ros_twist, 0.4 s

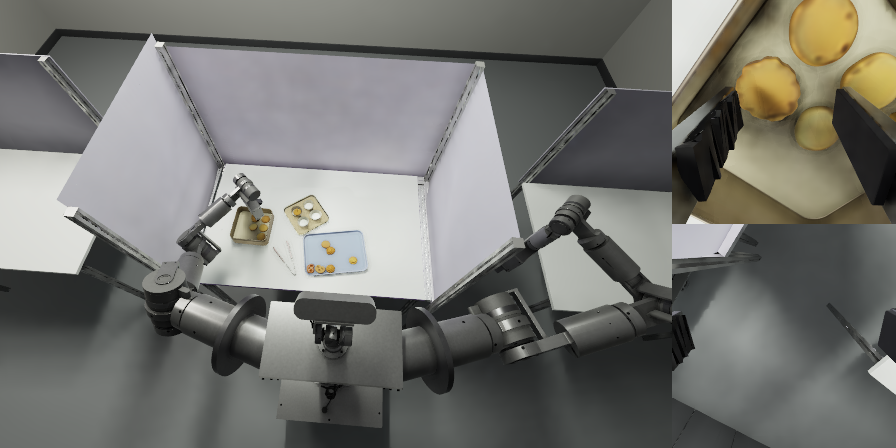R 291 -608 371, 1 0 -100, 64 -77 1, 96. L 578 443 63, 0 0 -100, -76 -65 0, 46. Camera -146 -4 1428, 46 2 -89, 7 -100 1

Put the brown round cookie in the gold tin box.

right_twist: {linear: {x: 0.000, y: 0.000, z: 0.000}, angular: {x: 0.00, y: 0.00, z: 0.00}}
right_gripper: {position: 0.096}
left_twist: {linear: {x: -0.078, y: -0.246, z: 0.069}, angular: {x: -0.01, y: -0.01, z: -0.72}}
left_gripper: {position: 0.052}
